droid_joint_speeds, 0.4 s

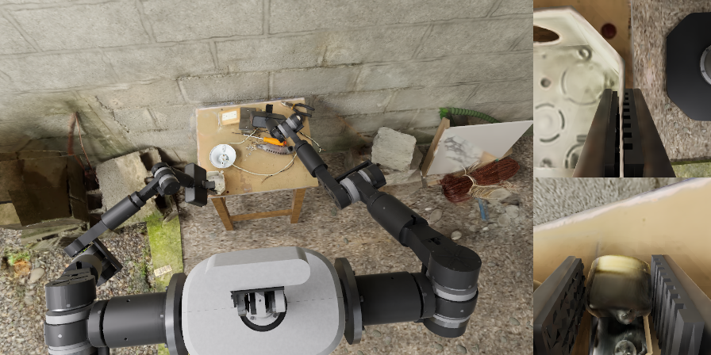R joints -43 103 69 -25 -15 26 48, 800 -57 29, 75 13 -65, -6 -96 -27, 28. L joints -111 -71 146 -103 -43 74 33, 458 170 35, 1 -47 -88, -100 -1 -1, 2. Camera -30 -16 1351, 37 -2 -93, -8 -100 -1

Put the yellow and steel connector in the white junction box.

[0.01, 0.00, -0.02, 0.01, 0.01, 0.00, 0.01, 0.87, 0.02, -0.03, -0.04, 0.01, 0.02, 0.04, 0.03, 0.73]
